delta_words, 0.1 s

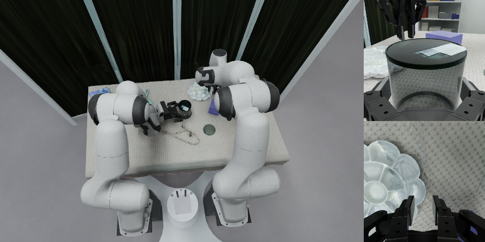R 180 1095 787, 0 100 -1, 88 0 -47, 24. L 1 1117 661, 91 19 36, 37 0 -93, 81. Camera 1166, -1 89 46, 100 2 0

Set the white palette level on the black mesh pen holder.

R right 1 down 27 away 7 tipaway 0 L right 0 tipaway 0 close 40
